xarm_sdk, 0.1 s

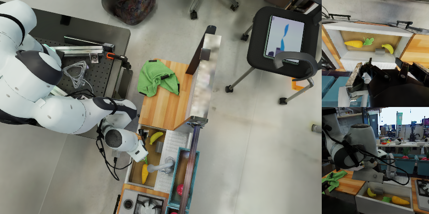R 569 -241 58, 32 4 -95, -15 99 -1, 82. Camera 643 -250 1227, -5 19 -98, 96 26 0
arm.set_servo_cartesian([568.7, -240.6, 58.0, -179.3, 18.8, -171.4])
arm.set_gripper_position(820)

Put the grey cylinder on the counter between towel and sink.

arm.set_servo_cartesian([582.8, -239.9, 39.9, -178.9, 19.9, -174.2])
arm.set_gripper_position(822)
